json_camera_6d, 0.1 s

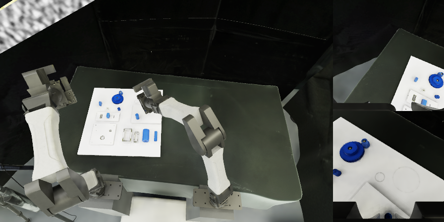R -98 -16 1008, -43 -12 90, 81 -50 32, 25. L -413 -33 780, -33 -23 92, 90 -36 23, 72. Camera 899, 3 -51 -86
{"right": {"position": [-0.098, -0.016, 1.008], "rotation": [-0.405, -0.860, -0.311, 0.808, -0.496, 0.318], "gripper": 0.025}, "left": {"position": [-0.413, -0.033, 0.780], "rotation": [-0.275, -0.905, -0.324, 0.905, -0.358, 0.231], "gripper": 0.072}}

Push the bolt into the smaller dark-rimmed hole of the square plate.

{"right": {"position": [-0.098, -0.017, 1.007], "rotation": [-0.405, -0.857, -0.317, 0.808, -0.498, 0.315], "gripper": 0.000}, "left": {"position": [-0.413, -0.033, 0.780], "rotation": [-0.275, -0.905, -0.325, 0.905, -0.358, 0.231], "gripper": 0.074}}
